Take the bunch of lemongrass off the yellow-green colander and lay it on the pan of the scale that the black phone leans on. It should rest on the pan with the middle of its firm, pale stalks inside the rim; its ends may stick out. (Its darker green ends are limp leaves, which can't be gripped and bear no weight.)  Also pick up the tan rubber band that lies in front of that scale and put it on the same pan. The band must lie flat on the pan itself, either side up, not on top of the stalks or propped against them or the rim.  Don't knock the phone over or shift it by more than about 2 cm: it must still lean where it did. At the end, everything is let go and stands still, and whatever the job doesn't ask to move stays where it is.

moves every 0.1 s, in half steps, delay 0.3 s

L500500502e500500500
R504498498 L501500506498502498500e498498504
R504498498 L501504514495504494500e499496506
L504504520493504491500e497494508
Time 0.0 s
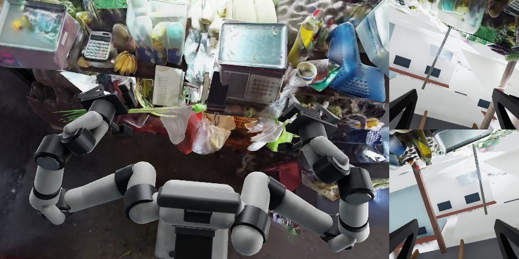C570 R567653327510536593407470521089e601702244 L443655339510539592406534496089e394702262

L508502523493508489500e497492512
L507502530491508485500e495490516
L507506536486508483500e496488518
L509508539486510481500e496486520
L512512543484510479500e496484522
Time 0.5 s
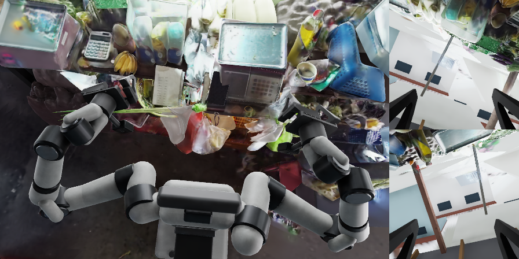C570 R567653327510536593407470521089e601702244 L444658344517545588408539497089e393701264

L512514547482510477500e496484524
L512518551480510478500e496482526
L510522551480508476500e496482524
L511526553478506474500e496480524
L509534555476504474500e496480526
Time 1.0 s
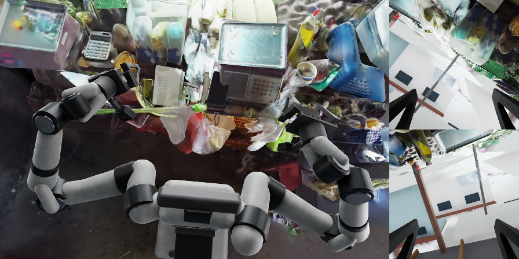C570 R567653327510536593407470521089e601702244 L447665355533556576416554497089e392698269

L509538557474502474500e498478526
L507540556474500474500e498478526
L505546556474498476500e498478524
L502552552474494476500e500478522
L496558551474492476500e500476520
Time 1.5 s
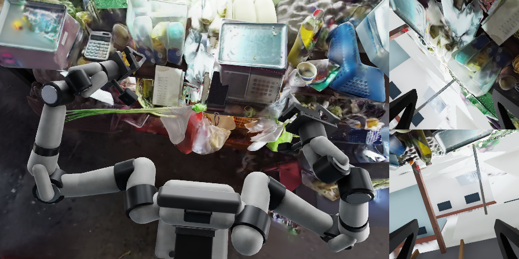C570 R567653327510536593407471521089e601702244 L450677369550563559430570485089e391694276

L490568549472490478500e500478518
L488576543470486480500e500478518
L483572538472484482500e501476514
L477574534473482484500e501476514
L470584527473480486500e501478510
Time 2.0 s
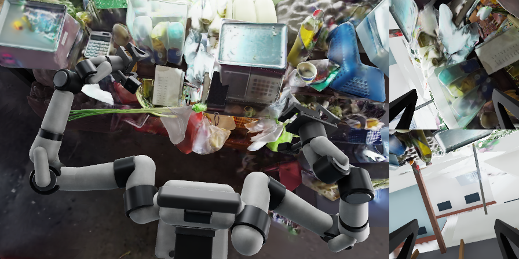C570 R567653327510536593407471521089e601702244 L450697381562566543447575461089e391689281

L466578521477478488500e503478508
L459580516477476492500e503476506
L458608500471476494500e503482506
L453612488471476494500e500486502
L453572492482476496500e502482500
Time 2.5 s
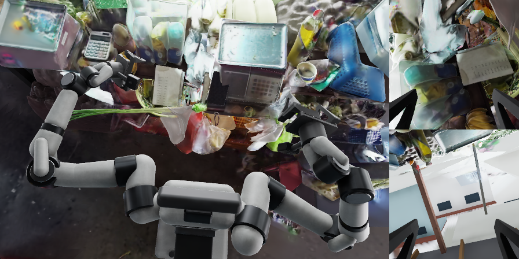C570 R567653327510536593407471521089e601702244 L445717387565566537466569436089e391684283

L450550498486476499500e502480500
L447556489486478501500e502484498
L448570474482478502500e502484496
L445570469482478504500e502484496
L450550474488480503500e504484496
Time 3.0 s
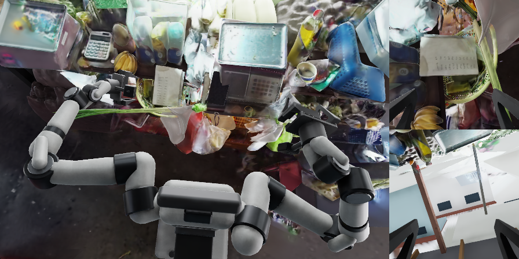C570 R567653327510536593407471521089e601702244 L435743382562572532484552416089e392680284

L450538478490482505500e504484496
L454534480490484505500e502486496
L460530479492486505500e502488496
L464526481494488505500e502490496
L473520486496490504500e502494496
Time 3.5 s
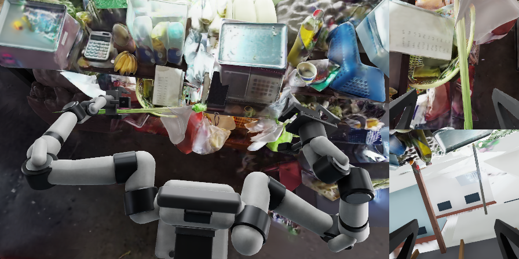C570 R567653327510536593407471521089e601702244 L425760372557577530498537407089e392677283

L480504500500494504500e502494498
L485494509e500496500
L489494509
L490498505
L490500503
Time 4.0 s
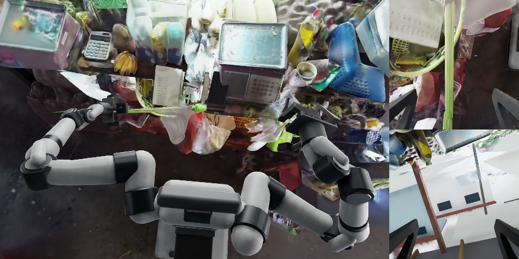C570 R567653327510536593407471521089e601702244 L420765367554579529504532405089e393675282

L490500503
L492500503
L496500502
hold
hold
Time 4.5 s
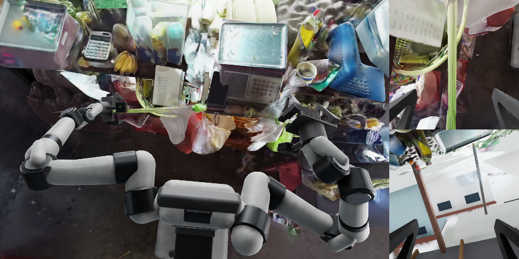C570 R567653327510536593407471521089e601702244 L419765368553579530504533406089e393675282

L509526513500500500479
L520550524500500500479
L527548512498502498490
L531554507496504498478
L528558518498504500478
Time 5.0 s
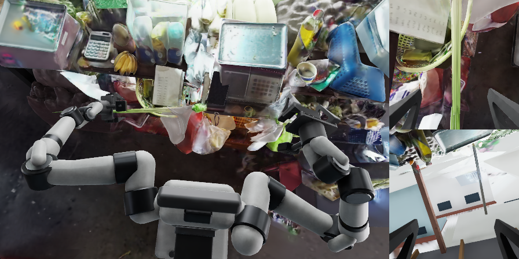C570 R567653327510536593407471521089e601702244 L419767371551579532505535406072e392678283

L532548519500502496489
L533546507
L527540510
L525530512
L521524508
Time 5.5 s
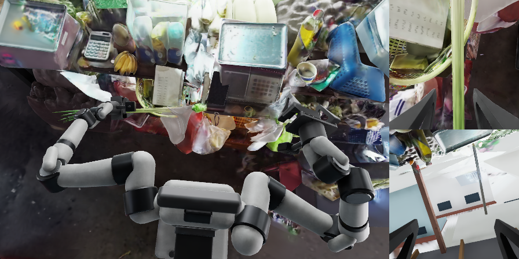C570 R567653327510536593407471521089e601702244 L425779376552579531504534406043e392696283

L514516505
L510512505
L513510507
L512512505
L512512505
